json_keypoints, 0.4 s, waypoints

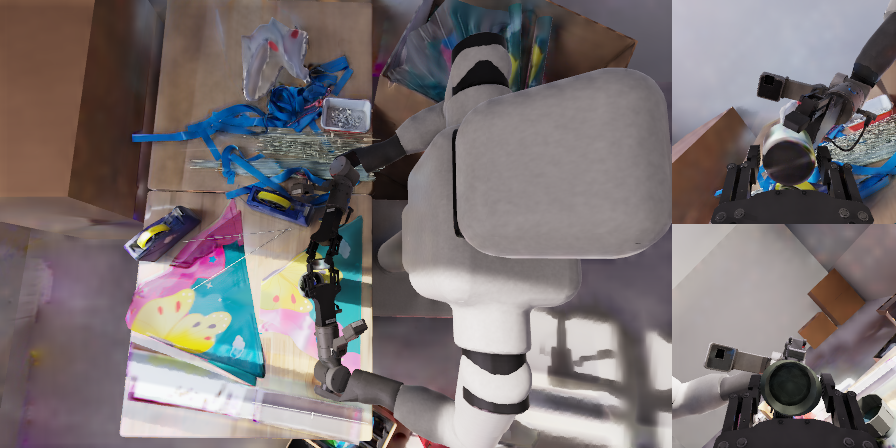R 265 54 304, 24 94 26, 74 0 -68, 54. L 261 72 302, 13 -98 14, -81 -19 -55, 53. Camera 226 105 1126, 0 -17 -99, -100 -2 0
{"right": {"points": [235.8, -58.7, 272.9, 237.6, 53.6, 328.9, 291.9, 53.5, 279.1]}, "left": {"points": [245.5, 189.9, 285.8, 232.1, 65.3, 282.4, 290.9, 78.9, 322.5]}}

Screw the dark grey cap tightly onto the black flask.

{"right": {"points": [235.9, -58.7, 272.8, 230.7, 53.6, 335.2, 298.9, 53.5, 272.8]}, "left": {"points": [245.5, 190.1, 284.9, 248.7, 69.4, 293.1, 274.4, 75.4, 310.6]}}
